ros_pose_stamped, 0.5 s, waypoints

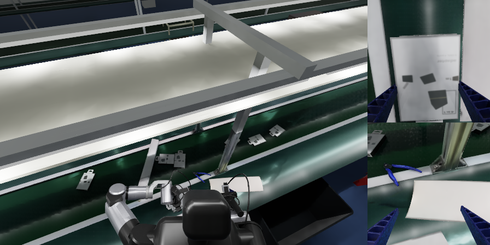R 336 -216 88, 80 12 -59, 14 -99 -2, 103. L 277 90 61, 10 -24 -97, -94 -34 -1, 94. Camera -50 38 1284, 65 0 -76, -2 -100 -2
right_pose: {position: {x: 0.3364, y: -0.2156, z: 0.0880}, orientation: {x: -0.889, y: -0.058, z: -0.452, w: 0.040}}
right_gripper: {position: 0.1034}
left_pose: {position: {x: 0.2765, y: 0.0904, z: 0.0607}, orientation: {x: 0.812, y: -0.569, z: 0.109, w: 0.071}}
left_gripper: {position: 0.0944}

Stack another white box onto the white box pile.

left_pose: {position: {x: 0.2764, y: 0.0894, z: 0.0551}, orientation: {x: 0.811, y: -0.571, z: 0.108, w: 0.072}}
left_gripper: {position: 0.1034}
